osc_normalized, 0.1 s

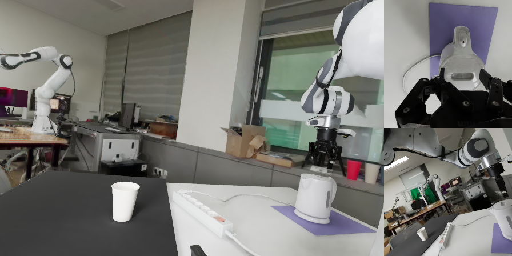R 579 -472 227, 1 0 -100, -100 -5 -1, 71. Camera -153 379 357, 95 -30 -4, -29 -95 13

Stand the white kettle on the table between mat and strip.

[0.002, -0.014, -0.002, -0.001, 0.000, 0.009, -0.60]
